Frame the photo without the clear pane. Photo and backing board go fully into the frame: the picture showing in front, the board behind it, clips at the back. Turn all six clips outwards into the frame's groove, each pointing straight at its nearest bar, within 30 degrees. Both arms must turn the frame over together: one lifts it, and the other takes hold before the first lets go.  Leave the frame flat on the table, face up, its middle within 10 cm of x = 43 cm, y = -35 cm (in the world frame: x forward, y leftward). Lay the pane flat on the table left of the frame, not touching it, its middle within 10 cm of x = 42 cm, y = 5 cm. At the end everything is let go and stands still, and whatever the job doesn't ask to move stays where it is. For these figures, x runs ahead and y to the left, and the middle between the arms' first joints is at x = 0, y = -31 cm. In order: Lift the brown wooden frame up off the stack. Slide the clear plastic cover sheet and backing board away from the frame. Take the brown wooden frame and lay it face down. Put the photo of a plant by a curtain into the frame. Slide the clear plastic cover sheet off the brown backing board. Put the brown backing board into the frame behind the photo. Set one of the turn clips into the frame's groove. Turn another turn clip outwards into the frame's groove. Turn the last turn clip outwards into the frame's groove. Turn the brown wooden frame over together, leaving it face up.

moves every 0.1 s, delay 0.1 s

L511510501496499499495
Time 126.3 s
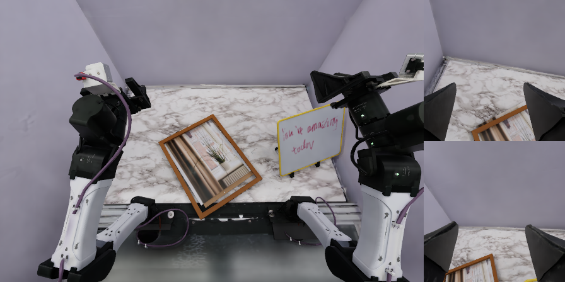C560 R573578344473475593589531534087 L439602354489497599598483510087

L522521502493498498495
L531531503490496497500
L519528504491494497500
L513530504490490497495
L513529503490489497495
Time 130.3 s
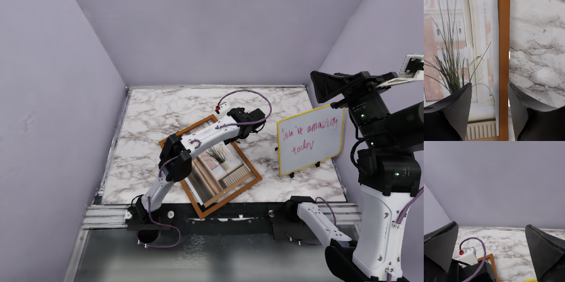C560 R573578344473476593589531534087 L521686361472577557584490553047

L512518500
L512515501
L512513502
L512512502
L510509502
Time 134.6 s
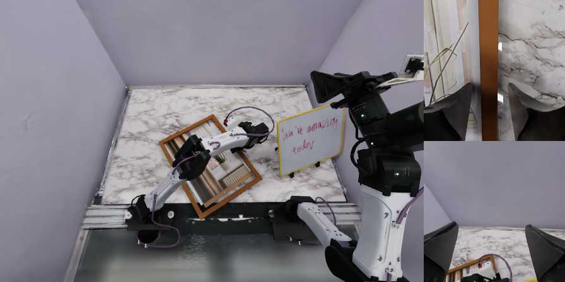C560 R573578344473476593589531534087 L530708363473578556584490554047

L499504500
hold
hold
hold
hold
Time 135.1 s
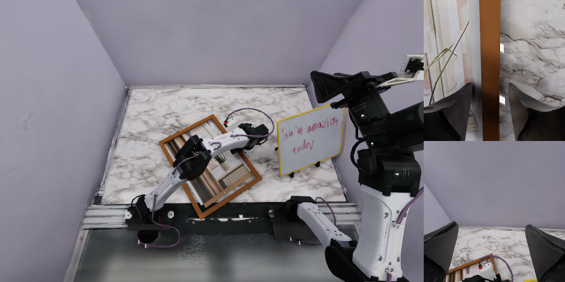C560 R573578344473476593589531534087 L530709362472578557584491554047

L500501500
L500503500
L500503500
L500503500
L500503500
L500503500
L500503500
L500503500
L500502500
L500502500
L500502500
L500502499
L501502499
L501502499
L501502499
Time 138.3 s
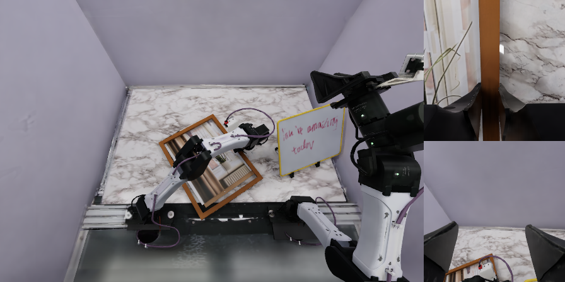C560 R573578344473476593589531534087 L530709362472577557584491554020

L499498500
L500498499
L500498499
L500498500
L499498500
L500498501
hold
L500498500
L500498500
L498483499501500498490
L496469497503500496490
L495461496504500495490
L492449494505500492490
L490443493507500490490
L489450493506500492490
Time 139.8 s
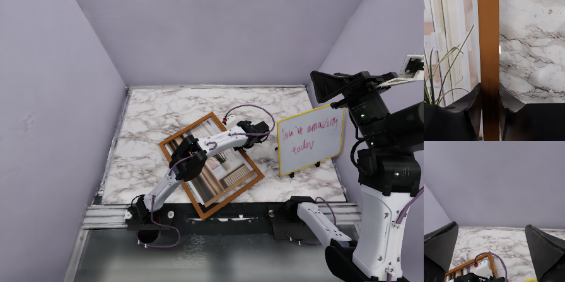C560 R573578344473476593589531534087 L529698361477577559583484554020

L487453492508500491490
L486455491509500489490
L484462490509500490490
R493513495495498496493 L486456490510501488490
R486526489490497493493 L490451492512501485490
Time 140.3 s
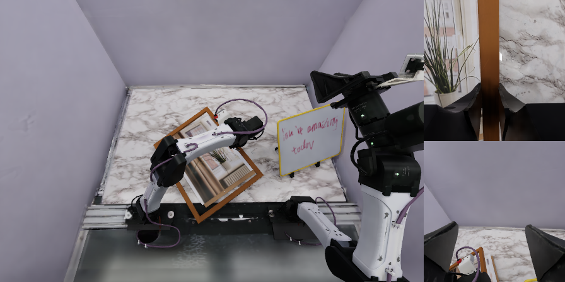C560 R573579344473476593589531534086 L523683357485575564580471553020

R484531487488496491494 L492457492512501486490
R484537483486497489492 L489457490512501486490
R488540484485499487492 L488458489512501485490
R490536484487500488494 L487464491512501487490
R490536483487500487492 L484462490512501486490
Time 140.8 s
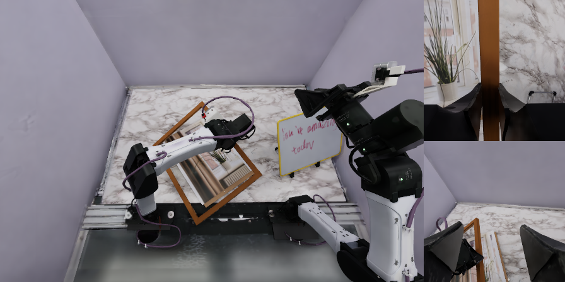C560 R563592339460496592588528539073 L517669352498570572574453548020

R494536483487502486493 L484460489513500485490
R495534485487502487494 L485465490512501486490
R496535485487503486492 L483464488513500485490
R498535486487504486492 L482463489514500484490
R498531488489503487494 L484468490513500486490
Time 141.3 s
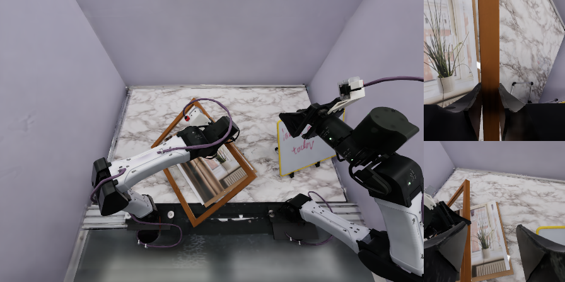C560 R556606331455518587588521541060 L508657346510562578566437542020

R496533489488503487492 L481467489514500485490
R496534489487504488493 L479466488514499484490
R495531489487504490495 L480471489513499486490
R493533487486502490492 L479466491513499486490
R494534488486503490492 L479462495514498485490
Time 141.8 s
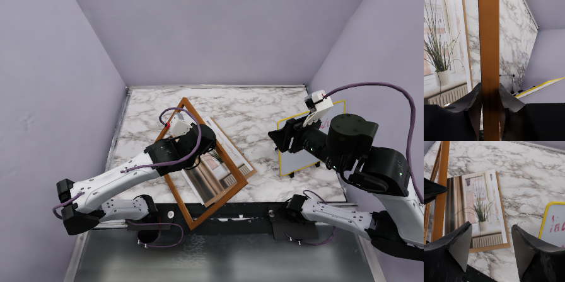C560 R550619326455537581589513544052 L499648339519553583556425535020

R494529488487503491494 L481467497513498487490
R491531485487501491492 L480464501513498488490
R490534485486501490492 L480460505512498488490
R492530486487501491494 L484462508511498489490
R491533485487501490492 L479466514509501489490
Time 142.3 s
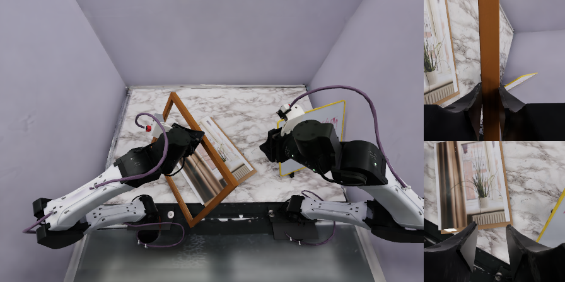C560 R544631321458557571589508545038 L490637335525541588544414527020

R490536484486500490492 L477469517509505489490
R489534484487500490494 L479471518508507489490
R489537483485499490492 L481475519509511489490
R487539481484498489493 L486480520508516490490
R488538482485498490494 L490484520508517491490
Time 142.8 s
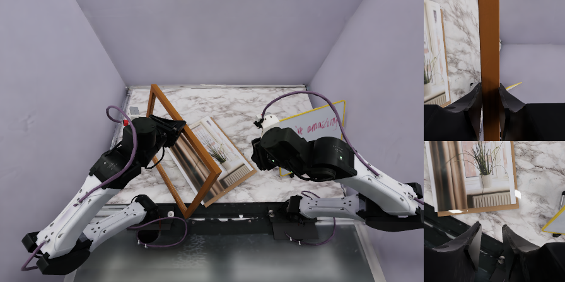C560 R538645316466574558588503547024 L473630342526536590533410527020

R486539479484497489492 L489482521509519491490
R486540478483497489492 L491479520511522491490
R487535480485497490494 L494478519511522491490
R487538479484497489493 L489478522512521492490
R487539478483497489493 L488476520514522493490
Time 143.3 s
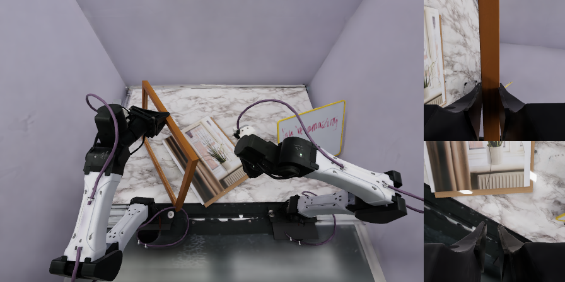C560 R531659310475587542586500551015 L460630351535535587525407528020

R488535479485497489495 L489474518515521493490
R488538478485497489500 L483471519516519495490
R487539478486497490500 L483469518517519495490
R488538479486497491500 L481468518516518495490
R488541481489498493490 L476470520516518496490
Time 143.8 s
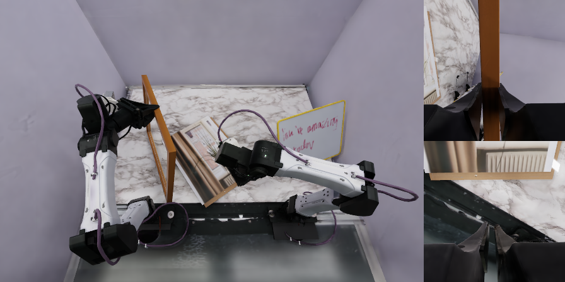C560 R526672304485595527583498555010 L451629358548529583517404524020

R489542482491499496490 L474470519516518496490
R491538484493500498495 L477472516516517497490
R491537486495500499500 L475474516516517498490
R490535489 L477475514515517498490
R492534490 L477475513514517498490
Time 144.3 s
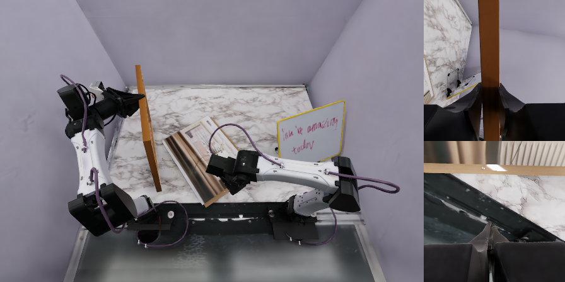C560 R523688299491598516581498558000 L437625368560519578509402518020

R494524493 L484480507513514500490
R494519494 L488483504512513500490
R495516495 L491484502512512501490
R497517494 L489484503511511500490
R499517494 L488486504510509500490
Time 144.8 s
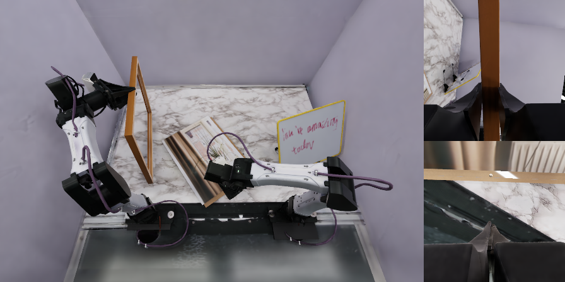C560 R521696297490598516581499558000 L430622372567513573506401512020

R499515496 L490488503509508500490
R500513496 L492488502508508500490
R501512496 L493488501508508501490
R501511495 L492488501507508501490
R501511495 L492490501507507500490
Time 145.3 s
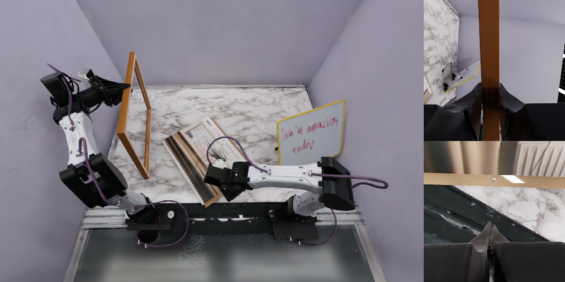C560 R521700296489598516581500558000 L427621375569510572505401509020

R502509496 L494492499506507500490
R503507497 L497494498505506500490
R503505497 L498494497505506501490
R503504497 L499494497505505501490
R504504497 L499494497505505501490
